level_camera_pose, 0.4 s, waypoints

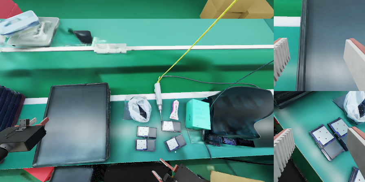R 109 564 -96, -56 65 52, 60 -12 79, 50. L -437 567 93, -3 72 70, 100 -1 6, 49. Camera 763, 3 91 40, 100 -3 0
R527641226444565552560488579050 L391642273497572570600499506049

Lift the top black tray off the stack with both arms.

R492640228432567530525484595048 L387646280495565576600499507048
